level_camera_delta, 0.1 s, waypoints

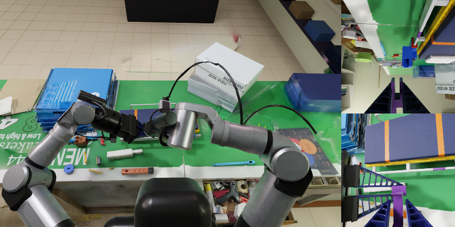R -42 685 408, -34 81 48, 93 35 7, 23. L -61 728 422, 77 64 5, -10 4 99, 15. Camera 922, 3 81 59, 100 -4 0

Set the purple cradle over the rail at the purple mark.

R498503502499501501501 L500501500500499500485
